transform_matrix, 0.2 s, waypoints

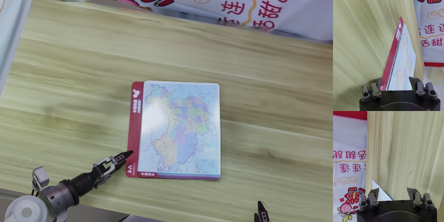R 248 -229 62, 87 24 -44, -42 -11 -90, 65. L 319 132 34, 67 -60 -44, 32 -30 90, 64. Camera 175 -6 1110, 26 5 -96, 19 -98 0
right matrix: 0.262 -0.422 0.868 0.248 -0.965 -0.115 0.235 -0.229 0.000 -0.899 -0.437 0.062; gripper: 0.065
left matrix: 0.672 0.321 0.667 0.319 0.740 -0.301 -0.601 0.132 0.007 0.898 -0.440 0.034; gripper: 0.064

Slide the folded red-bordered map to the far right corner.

right matrix: 0.261 -0.422 0.868 0.247 -0.965 -0.113 0.235 -0.229 -0.001 -0.900 -0.437 0.062
left matrix: 0.698 0.310 0.646 0.309 0.716 -0.303 -0.629 0.094 0.000 0.901 -0.434 0.036; gripper: 0.065
